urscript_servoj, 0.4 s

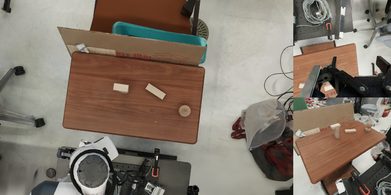R joints 8 -29 4 -141 20 110 9, 368 151 341, -8 28 -96, 9 96 27, 88. Camera 546 -41 1333, 4 1 -100, 17 -99 0
servoj([0.1360, -0.5016, 0.0747, -2.4566, 0.3427, 1.9177, 0.1574])
rq_move(0)

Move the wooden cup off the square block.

servoj([0.0428, -0.4521, 0.0571, -2.4278, 0.2957, 1.9469, 0.2778])
